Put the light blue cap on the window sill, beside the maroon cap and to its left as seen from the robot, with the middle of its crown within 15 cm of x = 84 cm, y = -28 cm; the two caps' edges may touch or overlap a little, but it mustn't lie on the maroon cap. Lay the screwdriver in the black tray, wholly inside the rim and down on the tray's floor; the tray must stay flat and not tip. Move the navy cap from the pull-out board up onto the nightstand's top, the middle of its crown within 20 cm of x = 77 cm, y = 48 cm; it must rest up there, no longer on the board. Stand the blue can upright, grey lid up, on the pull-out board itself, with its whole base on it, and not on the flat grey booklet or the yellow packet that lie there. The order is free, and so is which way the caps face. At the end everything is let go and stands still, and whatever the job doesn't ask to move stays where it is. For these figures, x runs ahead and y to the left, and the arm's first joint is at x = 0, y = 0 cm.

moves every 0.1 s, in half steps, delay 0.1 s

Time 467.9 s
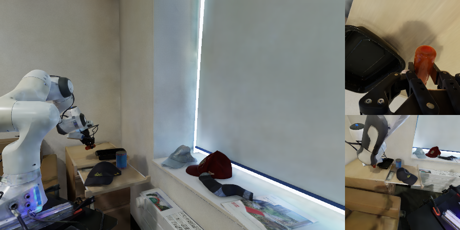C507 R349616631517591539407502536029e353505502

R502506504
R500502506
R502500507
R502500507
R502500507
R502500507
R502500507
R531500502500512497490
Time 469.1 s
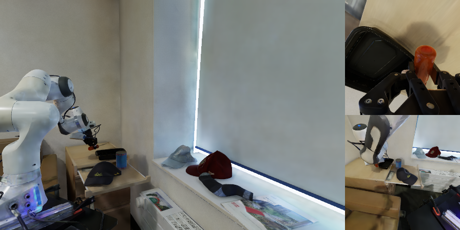C507 R357616629523591536411505544029e354504502

R580500482496538493490
R577508482497536494490
R576514483498536493490
R566518488498530496490
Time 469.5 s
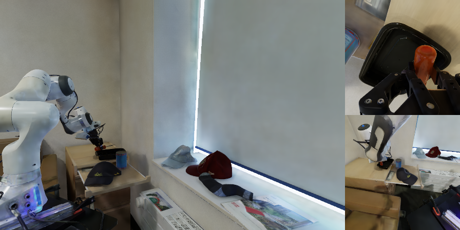C507 R371616627532590529420510559029e355504502

R545536493500522497490
R523550499500514500490
R509556503501510501490
R503544506501506501490
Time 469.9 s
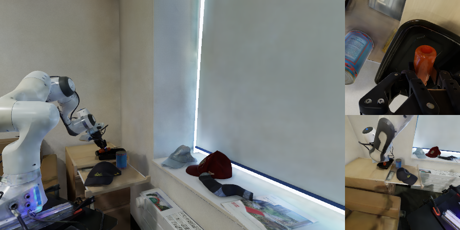C507 R379620624537590525425512565029e356506503

R499538510503506503490
R498530514506504503490
R498528514506504503490
R498526514506504503490
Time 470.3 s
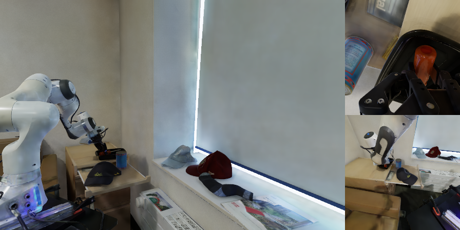C507 R380626623537590523426514566029e355510504

R496526516506504503490
R498526517506504503490
R498526517506504503490
R498526517506504503490
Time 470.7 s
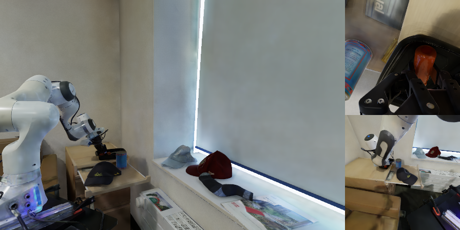C507 R380628623538590523426514566029e355512505

R496520516506504505490
R496514516506502505490
R496510516506502505490
R495508514504502504490
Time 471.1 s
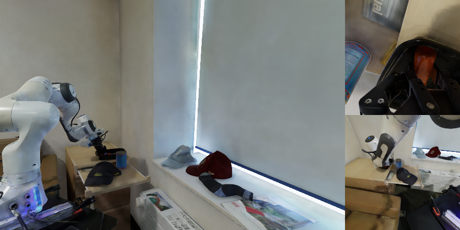C507 R380630623538590523426514566029e356514505

R495508514504502504490
R493508513504502504490
R495508511
R497506509
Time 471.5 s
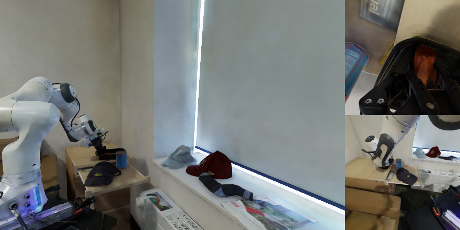C507 R380631624537590524427512567029e356515505

R500502506
R503500503
hold
hold
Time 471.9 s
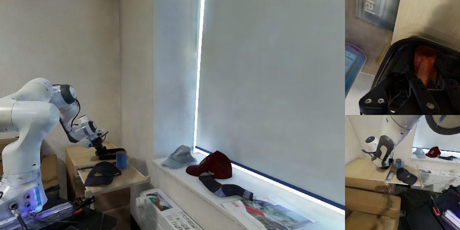C507 R380631625536590525427511568029e356516505

hold
hold
R499498499500500500514
R499498499500500500509
R499498499500500500509
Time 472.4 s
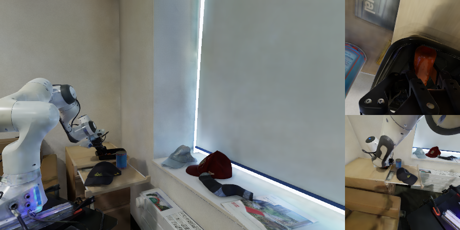C507 R380631625536590525427511568032e356516505

hold
R498500496
R498500496
R498500496
R498500496
R498500496
R498500496
R500500497
R494462489
R488424481
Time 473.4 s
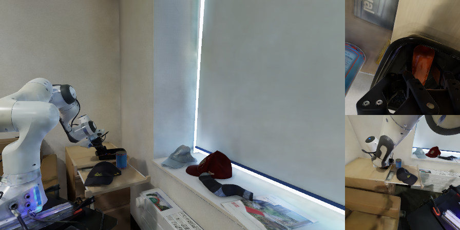C507 R379631626536590525427511567037e355515505

R489390462
R490370444
R493364425496500502540
R497366412496500502540
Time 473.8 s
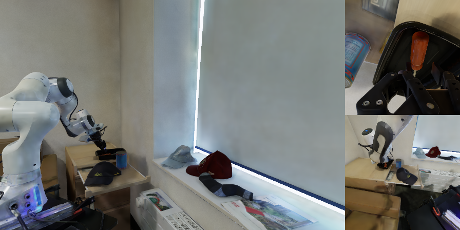C507 R378618625537589527427510568039e353506502

R500406424494500500540
R501446438496500499535
R501480455496498499526
R503498470497498497517
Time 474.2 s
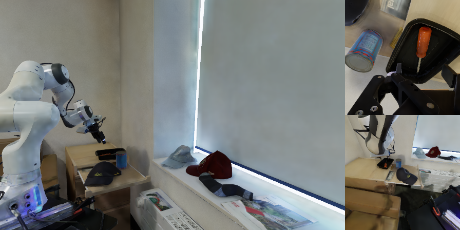C507 R377604617535590526427509568072e352491496

R505500483497498497508
R504496490
R501492496
R500490497
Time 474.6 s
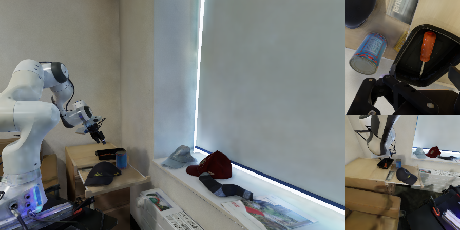C507 R378605615536590524427511567085e352489495

R499492499
R497498500
hold
R497504500
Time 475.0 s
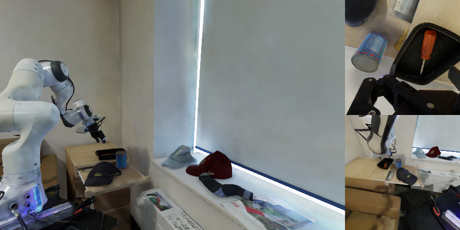C507 R378603614537590525427511567085e352488494

R500504500
hold
hold
hold
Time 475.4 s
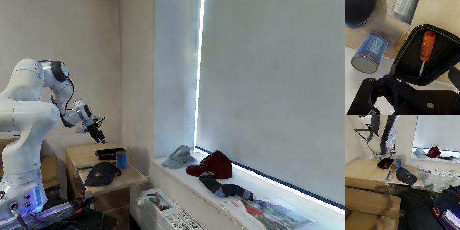C507 R377604614536590525427511567085e352488494

hold
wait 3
R503502500e501500501
R512510490496496502500e513496501
R526520472490490505500e528488499
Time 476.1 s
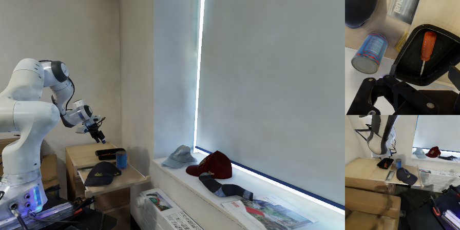C507 R378604614536590524427511567085e353488495

R542532452483484509500e547478497
R553536429479476513500e565466492
R555534415479468516500e579454483
R549530401479462519500e588444473
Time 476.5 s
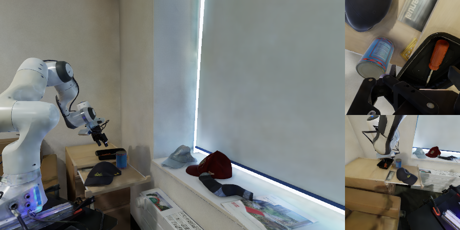C507 R384609608531593519422513561085e359487495

R540520390481456520500e592438463
R530510383482452522500e592432452
R520500382488448522500e587430442
R513490381491446519500e580430435
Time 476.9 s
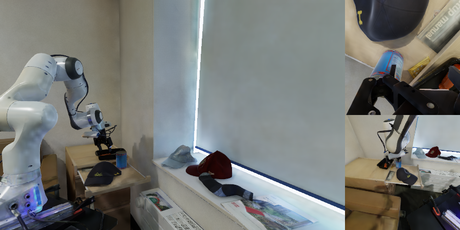C507 R391614595518597515410510543085e373480492

R507484384495446517500e571434430
R503480388498448511500e561438429
R502478395500450508500e549442430
R502478404502454507500e537450434
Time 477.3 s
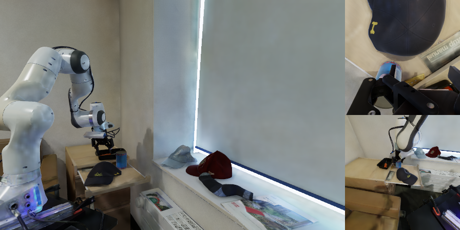C507 R392612581505599515402503517085e384472483

R503480415502462504500e528458441
R503484432503470503500e518466451
R503490450501480501500e510476466
R503496467501488501500e504486479
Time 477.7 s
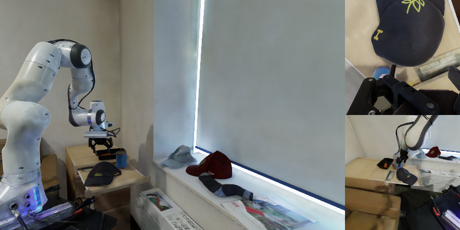C507 R392609571500599517400500498085e389466476

R504500479500494500500
R504502487
R505504491
R507504493
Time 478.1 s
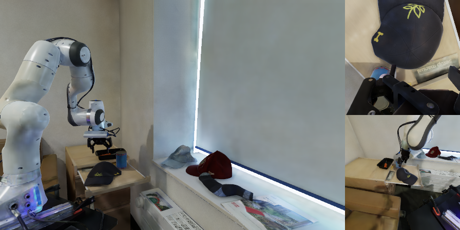C507 R391608568500599517400501494085e390465474

R507504493
R507504493
R507502496
R506500497
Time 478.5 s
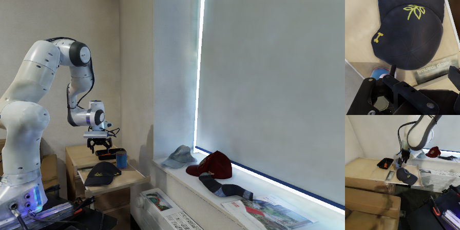C507 R391609568499599517400501493085e390465474

hold
hold
hold
hold
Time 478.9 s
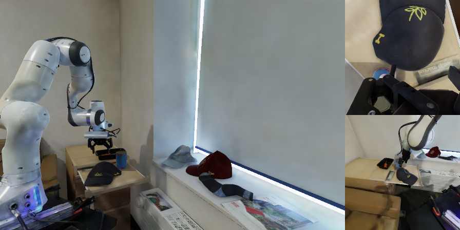C507 R392609567499599517400500494085e390465474

hold
hold
R499530504
R500560508500502500500
R499582513501504501500
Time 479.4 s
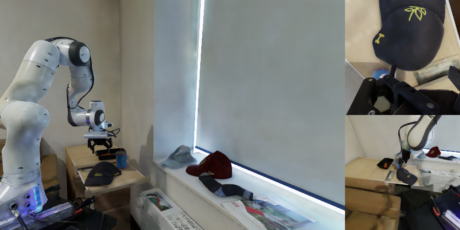C507 R392609567500599517400501494085e389465474

R498580514
R498578520
R501570525
R501562528
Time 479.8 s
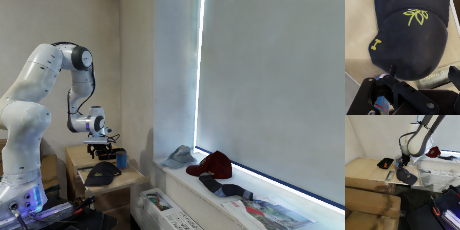C507 R392618566499599517400500495085e390469479

R501556528
R499552527
R501546525
R501542523
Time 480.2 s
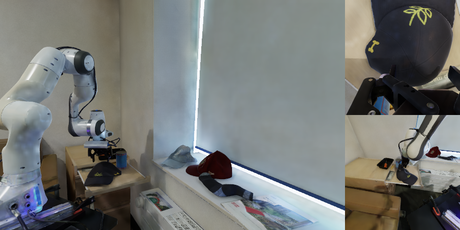C507 R392624568499598517400500495085e390473483

R501540523
R501540520
R501538520
R499534518
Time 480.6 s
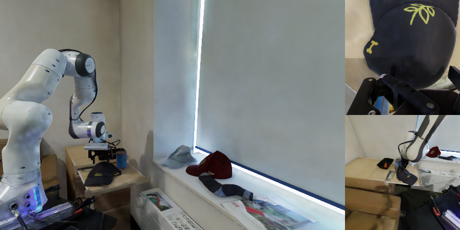C507 R392627569499598517400500495085e390476485

R499528518
R501524517500502500460
R499520516500502500460
R500520514500502500460
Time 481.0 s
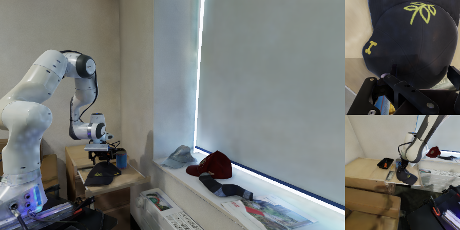C507 R392628569499598517400500495077e390477486

R500520514500502500460
R500518511500502500460
R500516508499502499460
R500516500497502500460
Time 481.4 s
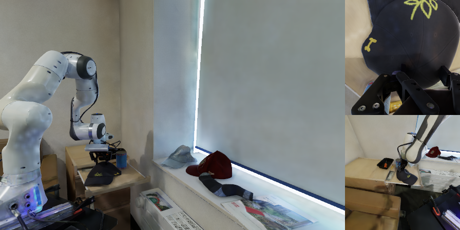C507 R392629571500598518400500495054e391478487

R500514494497502500460
R498514490
R500512489
R498512487
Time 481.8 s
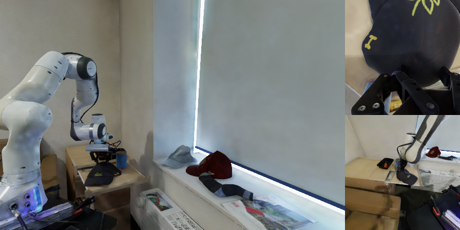C507 R392629572500598519400501496054e391478488

R498512487
R498512487
R498512487
R498512487
R498468487
R498426487
R498384487
R498342487
R502360483
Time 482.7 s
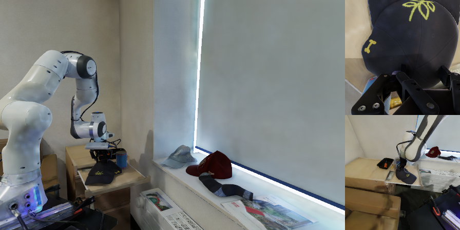C507 R392624573500598518400500497054e391476485

R501352473
R497350465
R496382463497494500490
R497414465497494500490
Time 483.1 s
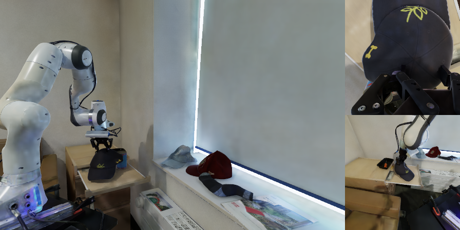C507 R392607575500598519400500498054e390467477

R497448462496494499490
R496470463496494502490
R495476468496496502490
R496474472
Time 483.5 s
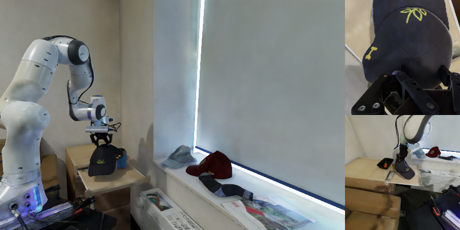C507 R392601574500598518400500498054e388463472

R499472477
R500474486
R500480492
R500490497
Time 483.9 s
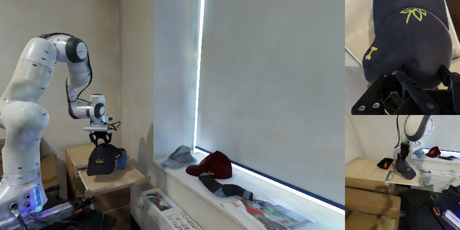C507 R392599571499599517400500496054e388462470

hold
R500506503
R502508504
R500506506
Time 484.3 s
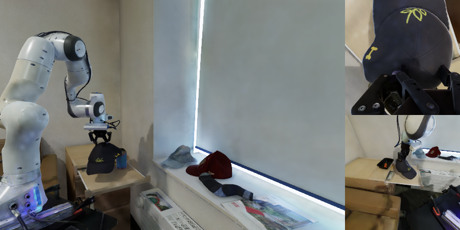C507 R392597570500599517400500496054e387460468

R502506507
R500506508
R500506508
R500506508
R500504508
R500502508
R500502508
R500500506
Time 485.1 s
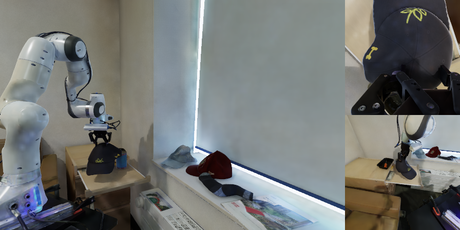C507 R392598570499599517400500496054e387461469

hold
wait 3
R479492522504498498490
R462484544508496500490
R445478561510494501490
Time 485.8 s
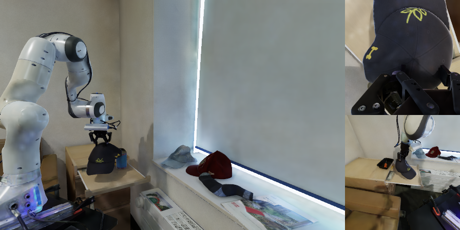C507 R391597572499598517400500496054e387461469

R434478570513494501490
R432478576511496502490
R434480573511496502490
R436480574511496502490
